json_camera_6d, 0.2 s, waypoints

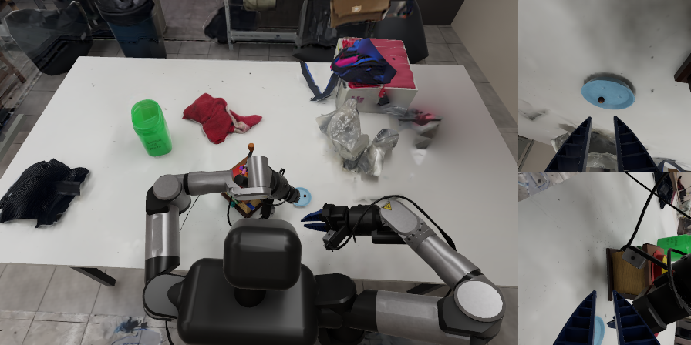R 157 165 963, -78 15 61, -44 -82 -36, 18. L 129 86 1104, 46 25 85, -74 -42 52, 24. Camera 1051, 0 -55 -83
{"right": {"position": [0.157, 0.165, 0.963], "rotation": [-0.443, 0.551, -0.707, -0.441, -0.821, -0.363], "gripper": 0.018}, "left": {"position": [0.129, 0.086, 1.104], "rotation": [-0.493, 0.870, 0.011, -0.738, -0.425, 0.524], "gripper": 0.024}}

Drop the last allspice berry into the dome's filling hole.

{"right": {"position": [0.157, 0.165, 0.963], "rotation": [-0.443, 0.551, -0.707, -0.441, -0.821, -0.363], "gripper": 0.018}, "left": {"position": [0.139, 0.085, 1.110], "rotation": [-0.556, 0.830, 0.050, -0.697, -0.498, 0.516], "gripper": 0.025}}
